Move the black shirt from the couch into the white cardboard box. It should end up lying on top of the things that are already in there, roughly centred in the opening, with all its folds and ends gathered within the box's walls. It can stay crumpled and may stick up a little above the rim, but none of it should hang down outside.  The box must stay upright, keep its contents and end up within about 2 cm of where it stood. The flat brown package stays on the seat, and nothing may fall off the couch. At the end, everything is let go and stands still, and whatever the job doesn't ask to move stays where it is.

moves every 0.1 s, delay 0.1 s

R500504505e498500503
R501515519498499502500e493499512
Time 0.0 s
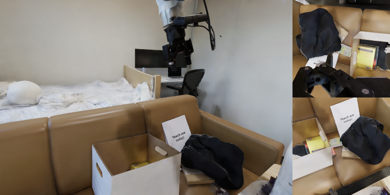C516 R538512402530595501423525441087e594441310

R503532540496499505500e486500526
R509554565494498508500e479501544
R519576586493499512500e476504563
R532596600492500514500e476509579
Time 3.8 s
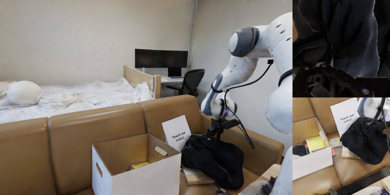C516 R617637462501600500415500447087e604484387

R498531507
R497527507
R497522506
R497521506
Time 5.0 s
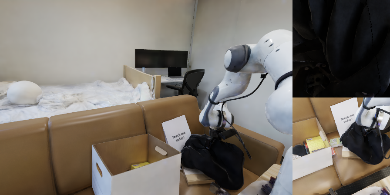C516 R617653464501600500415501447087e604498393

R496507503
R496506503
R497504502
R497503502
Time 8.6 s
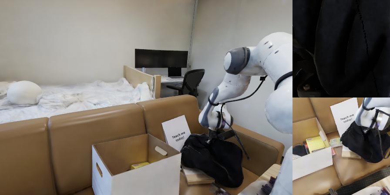C516 R616655464499600499415499447023e605500394

R500454499
R500438499
R500426499
R500418499
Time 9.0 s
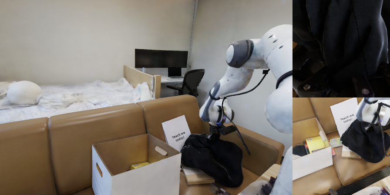C516 R616645465499600499415498447022e605492391

R501412499
R501410498
R501410498
R501410498
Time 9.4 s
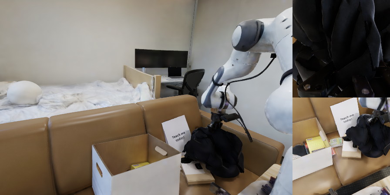C516 R616623465498600498415497447021e604477383

R500410498502500498490
R499410499503500498490
R497411499503500498490
R495411500503500498490
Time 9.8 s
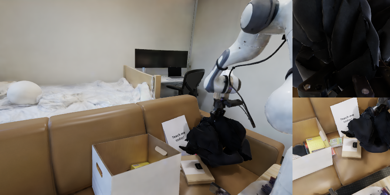C516 R616601464498600497415497447021e602464372

R493411500503501498490
R491411501503501498490
R490411501503501497490
R488412502503501497490
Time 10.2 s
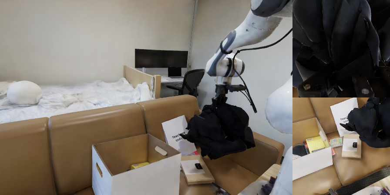C516 R614578462498600497416496447021e601455361

R487412505504501497490
R486412507504502498490
R485412508504502498490
R485415508504502498490
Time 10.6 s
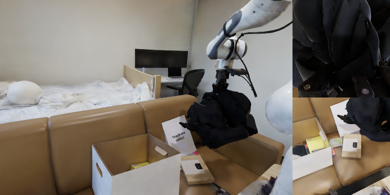C516 R611555460498600497416497446021e598449350

R484418508504501498490
R488440510504501498490
R492460511504501498490
R496478513503501498490
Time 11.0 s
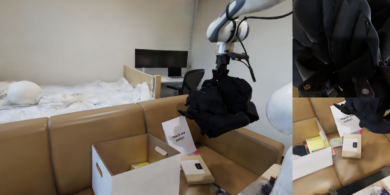C516 R607536459498600497416497446021e597446343

R498487513503502498490
R498488514503502498490
R498488515503501498490
R498488514503501498490
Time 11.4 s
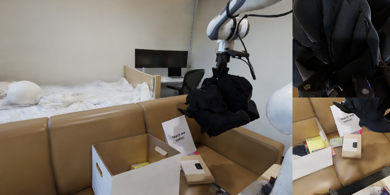C516 R606535459499600497415498447021e597446343

R498491512
R499496508
R501500504
R502502501
